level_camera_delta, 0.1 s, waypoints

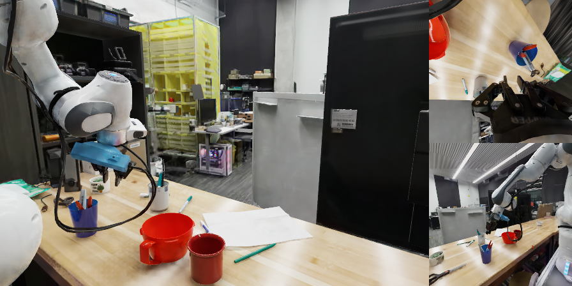R -317 277 763, -23 90 38, -96 -27 6, 30. Camera 442, 0 21 98, 100 1 0

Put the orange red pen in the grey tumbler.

R467500443507495506499
